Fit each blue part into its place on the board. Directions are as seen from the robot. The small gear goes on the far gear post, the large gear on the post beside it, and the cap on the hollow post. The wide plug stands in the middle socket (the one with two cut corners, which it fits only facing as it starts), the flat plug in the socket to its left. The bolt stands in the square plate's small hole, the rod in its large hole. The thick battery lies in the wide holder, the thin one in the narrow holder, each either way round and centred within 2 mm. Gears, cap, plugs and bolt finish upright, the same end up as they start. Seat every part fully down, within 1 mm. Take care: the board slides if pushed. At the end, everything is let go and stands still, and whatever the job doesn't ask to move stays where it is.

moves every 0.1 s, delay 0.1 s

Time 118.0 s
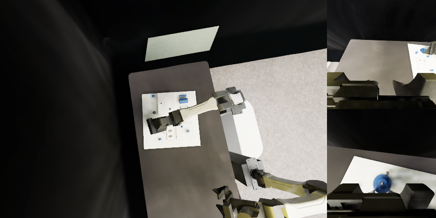C581 R488760260440577480469501595041 L567710168427567487480498598073

R476429492493499521500
R479436506494503520500
R485450520495506518500
R493474534496508513493
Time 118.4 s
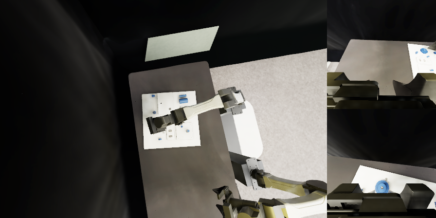C581 R484741259428565476469501595041 L567710168427567487480498598073

R501501547498510507493
R502517547500511502500
R502521547500510502500
R501515544500509504500
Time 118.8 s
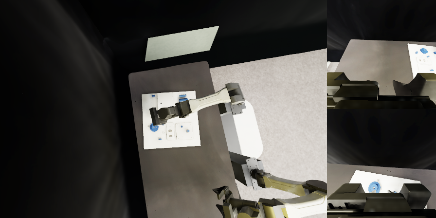C581 R485740272423562482478501597034 L567710168427567487480498598073

R501506532499507505500
R498502529499505506500
R496503525499503506500
R499514518500502502500
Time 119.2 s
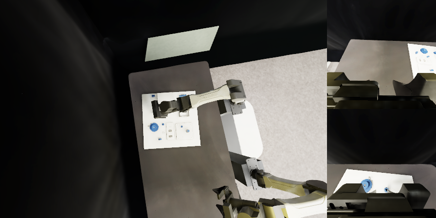C581 R486741281421560486483501599034 L567710168427567487480498598073

R501523513501501498500
R503527507501500497500
R504530504501499496500
R505533504501499495500
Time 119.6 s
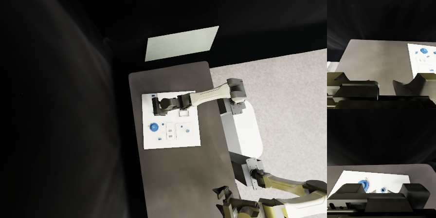C581 R485742283420559488485501599034 L567710168427567487480498598073

R505535504501499494500
R506537504501499493500
R506540504502499492500
R507543504502499492500
R507543504502499492500
R507543504502499492500
R507542504502499492500
